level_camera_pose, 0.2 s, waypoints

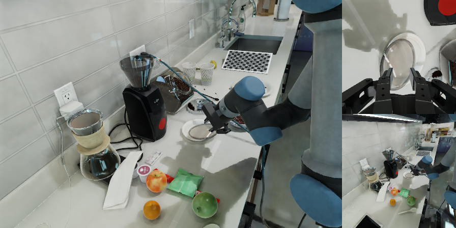R 117 532 709, -31 81 51, -45 -59 67, 30. Camera 619, -4 55 83, 100 7 0
R529633427469581551455441567030

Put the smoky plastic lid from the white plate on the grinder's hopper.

R534632420464570562464428560031
